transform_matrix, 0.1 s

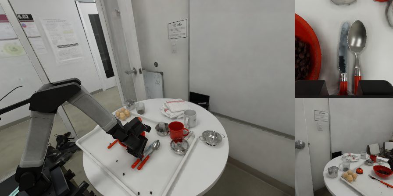R 367 -115 21, 45 5 -89, 12 -99 1, 12. Camera 135 -518 575, 59 68 -44, 69 -70 -15
matrix: 0.883 0.123 0.453 0.367 0.114 -0.992 0.047 -0.115 0.455 0.010 -0.890 0.021; gripper: 0.012

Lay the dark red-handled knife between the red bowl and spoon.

matrix: 0.886 0.129 0.446 0.366 0.116 -0.992 0.057 -0.112 0.450 0.001 -0.893 0.019; gripper: 0.000
